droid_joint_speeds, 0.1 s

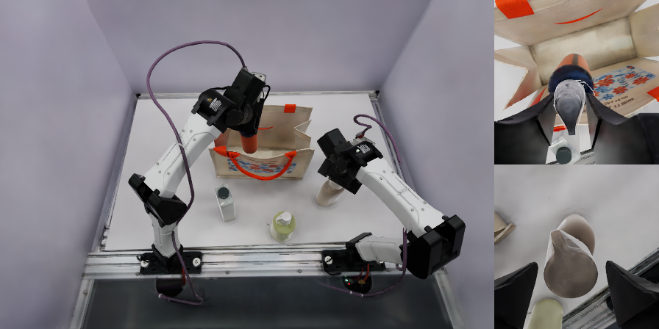R joints 26 71 65 -71 29 62, 226 -253 170, 38 -35 -86, -63 -78 4, 78. L joints -43 106 129 -74 -16 -19, 339 46 320, 63 -22 -74, -32 -95 1, 33. Camera -167 50 963, 50 0 -87, -1 -100 0

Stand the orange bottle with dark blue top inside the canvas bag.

[-0.01, 0.00, 0.00, 0.02, -0.04, -0.06, 0.11, 0.03, 0.05, -0.45, 0.28, -0.05, -0.24, 1.00]
